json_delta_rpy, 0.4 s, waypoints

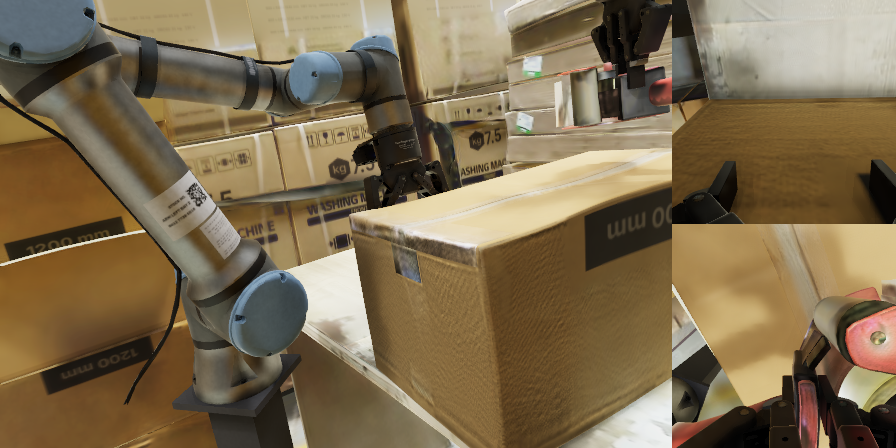R 204 -151 382, 0 0 -100, 92 39 0, 19. L 164 173 203, -12 -12 -99, 73 -68 0, 88. Camera -561 2 389, 90 39 -20, 36 -92 -18

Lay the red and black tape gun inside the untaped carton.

{"right": {"position": {"x": 0.3, "y": 0.0, "z": 0.3}, "rotation": {"roll": 0.1, "pitch": 0.0, "yaw": 0.1}, "grip": 0.00}, "left": {"position": {"x": -68.2, "y": -28.3, "z": -0.5}, "rotation": {"roll": -0.3, "pitch": 0.3, "yaw": 8.4}}}
